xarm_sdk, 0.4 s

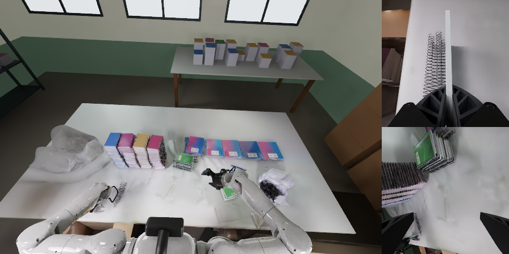R 410 -188 226, 36 61 -71, -36 -61 -71, 88. L 287 553 61, 1 50 -87, 100 -1 1, 6. Camera -57 -70 1206, 69 0 -72, 3 -100 3
right.set_servo_cartesian([409.8, -187.5, 225.9, -135.1, 0.0, -30.6])
right.set_gripper_position(837)
left.set_servo_cartesian([287.3, 553.3, 61.3, 179.4, -30.0, 89.9])
left.set_gripper_position(57)

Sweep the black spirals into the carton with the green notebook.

right.set_servo_cartesian([409.7, -187.4, 225.7, -135.1, 0.1, -30.6])
right.set_gripper_position(850)
left.set_servo_cartesian([225.9, 557.3, 61.8, 180.1, -30.2, 89.5])
left.set_gripper_position(29)
